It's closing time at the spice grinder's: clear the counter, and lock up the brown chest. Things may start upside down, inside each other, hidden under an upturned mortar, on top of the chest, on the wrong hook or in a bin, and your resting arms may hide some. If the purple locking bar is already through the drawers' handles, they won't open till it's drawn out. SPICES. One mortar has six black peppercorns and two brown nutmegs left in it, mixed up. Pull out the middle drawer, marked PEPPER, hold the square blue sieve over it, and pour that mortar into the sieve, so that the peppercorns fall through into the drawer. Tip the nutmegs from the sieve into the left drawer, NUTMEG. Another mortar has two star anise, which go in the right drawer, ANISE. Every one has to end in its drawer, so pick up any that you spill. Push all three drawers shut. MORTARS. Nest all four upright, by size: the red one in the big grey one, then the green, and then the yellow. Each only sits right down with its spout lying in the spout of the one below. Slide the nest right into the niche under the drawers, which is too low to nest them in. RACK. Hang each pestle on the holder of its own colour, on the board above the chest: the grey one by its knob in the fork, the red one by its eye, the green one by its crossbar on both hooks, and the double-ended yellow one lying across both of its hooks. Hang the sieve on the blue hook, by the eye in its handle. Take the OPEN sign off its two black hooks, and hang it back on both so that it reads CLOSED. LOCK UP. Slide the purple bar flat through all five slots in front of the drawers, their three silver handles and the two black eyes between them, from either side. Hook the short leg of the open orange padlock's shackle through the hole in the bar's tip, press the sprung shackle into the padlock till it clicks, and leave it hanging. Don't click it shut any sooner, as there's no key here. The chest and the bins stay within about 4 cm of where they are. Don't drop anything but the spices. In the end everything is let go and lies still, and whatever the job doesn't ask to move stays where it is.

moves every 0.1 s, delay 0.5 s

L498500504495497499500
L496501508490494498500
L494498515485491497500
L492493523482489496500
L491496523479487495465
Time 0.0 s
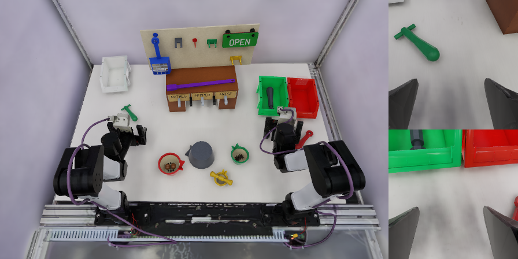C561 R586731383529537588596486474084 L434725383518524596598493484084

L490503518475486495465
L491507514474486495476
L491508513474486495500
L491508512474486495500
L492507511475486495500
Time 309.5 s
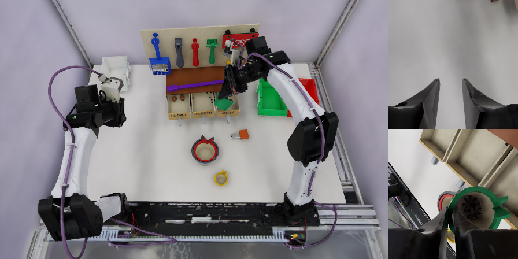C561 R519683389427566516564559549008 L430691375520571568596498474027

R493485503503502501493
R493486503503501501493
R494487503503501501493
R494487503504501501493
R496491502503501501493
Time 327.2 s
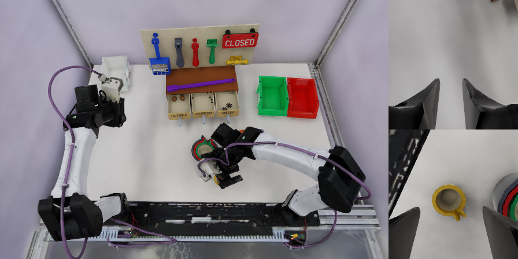C561 R520721327455586476450498587083 L430691375520571568596498474028

hold
hold
R499500502
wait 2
R500508501
R501514502501501500500
R501515502
R498514504
R495511506502501502500
R495511506503501502500
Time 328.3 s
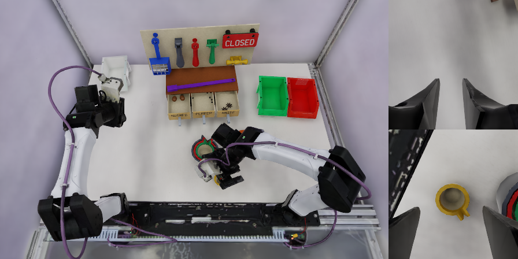C561 R521721326456586475450500587083 L430691375520571568596498474028

R495508506
R495508506
R495508506
R496510505
R497510505
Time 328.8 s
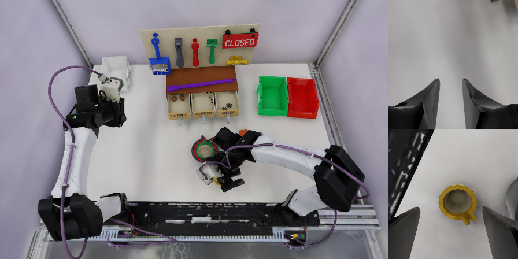C561 R522726325458587474450502587083 L430691375520571568596498474028

R496507505
R496504505
R496502505
R497501505
R498501504
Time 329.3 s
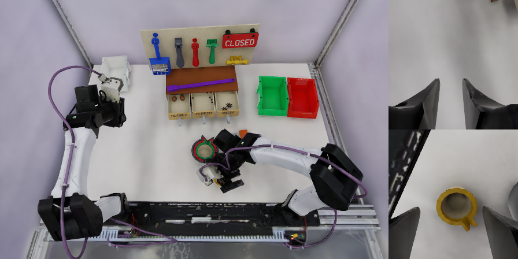C561 R522729325457587475451501587083 L430691375520571568596498474028

R498501503
R499501503
R500501502
hold
hold
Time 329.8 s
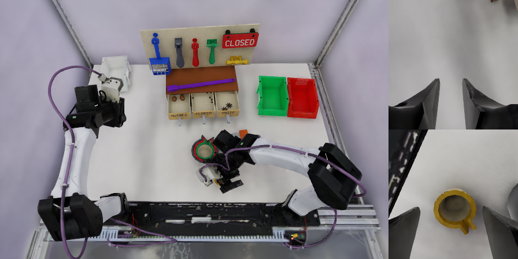C561 R521730326456586475451500587083 L430691375520571568596498474028

hold
hold
R500500499499500500460
R500500499499500500460
R500500499499500500467
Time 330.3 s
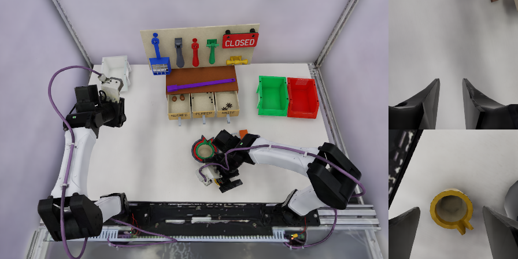C561 R521731326456587477451499587083 L430691375520571568596498474028

R500500499499500500484
R500500499499500500484
R500500499499500500484
R500494499
R500488499
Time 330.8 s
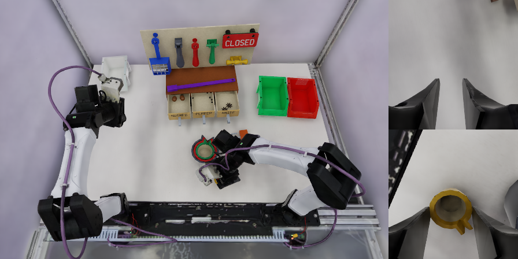C561 R521731327456587477451498587055 L430691375520571568596498474028

R500479499
R499470500
R498460503502499500490
R497453506504499500490
R497448510505498499490
R498447512506497497490
R497450515505496496490
R495456517505494494490
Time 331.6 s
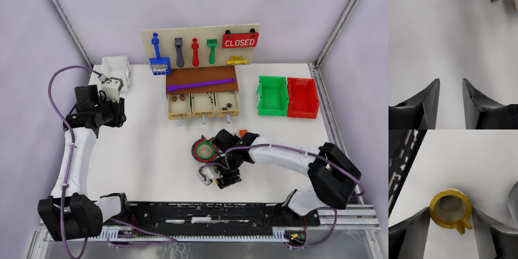C561 R522729326458587475451502587055 L430691375520571568596498474028

R493467520503493494490
R491474523502492494490
R489480526501491496490
R486483528501490498490
R486489527501490501490
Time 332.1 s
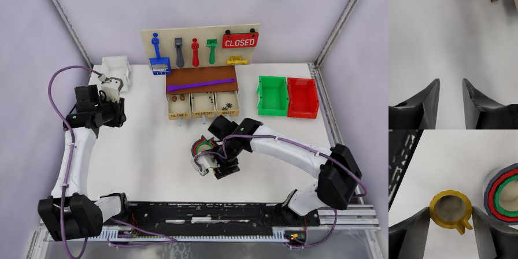C561 R519714330459588479451498587055 L430691375520571568596498474028

R486493525500489502490
R488498522499489504490
R487499520498488506490
R490497511498490506490
R491497508498490507490
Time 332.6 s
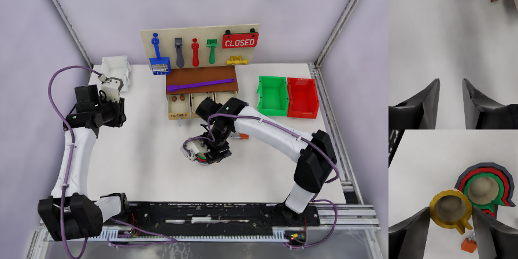C561 R512706341465591476444500583055 L430691375520571568596498474028

R491496505498491507490
R491496506498492508490
R491496506498493507490
R493496503499495506490
R492495500500496506490
